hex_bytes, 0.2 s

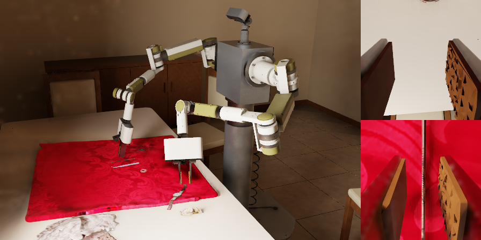R -299 823 1761, -20 98 -7, -35 0 94, 19. L 19 736 1323, 5 87 -50, 100 -1 9, 30. Camera 867, 0 34 94, 100 0 0

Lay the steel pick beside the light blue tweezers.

80C91575E8067927EACB2800800800800800800A63
